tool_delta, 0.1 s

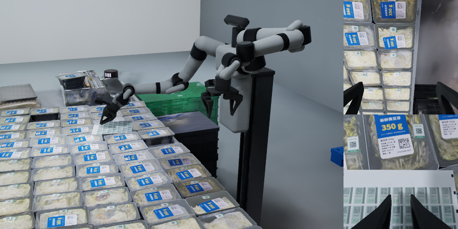R -388 787 2036, -65 76 -1, -8 -5 100, 24. L 176 481 1327, -3 100 -1, 94 3 34, 89. Camera 878, 0 34 94, 100 0 0

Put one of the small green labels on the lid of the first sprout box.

R498494506501499501501 L500500500
